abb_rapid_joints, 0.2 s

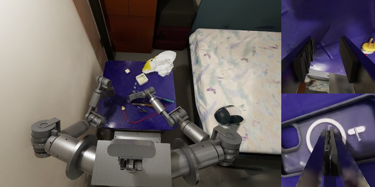R joints 142 -102 -105 -26 6 56 9, 537 68 24, 31 35 -88, 45 -87 -19, 1. L joints 47 96 -84 -69 -7 127 -51, 437 293 103, -29 -11 -95, 35 -94 0, 30. Camera -28 -27 1398, 40 1 -92, 5 -100 1
T_ROB_R: MoveAbsJ [142.0,-102.1,-105.3,-25.8,5.7,55.5,9.2], vmax, fine, tool0;
T_ROB_R: g_MoveTo 1.5;
T_ROB_L: MoveAbsJ [47.5,96.3,-84.4,-69.0,-7.4,127.3,-50.8], vmax, fine, tool0;
T_ROB_L: g_MoveTo 30.0;

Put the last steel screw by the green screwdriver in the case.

T_ROB_R: MoveAbsJ [142.0,-102.1,-105.3,-25.6,5.7,55.3,9.1], vmax, fine, tool0;
T_ROB_R: g_MoveTo 14.8;
T_ROB_L: g_MoveTo 30.3;
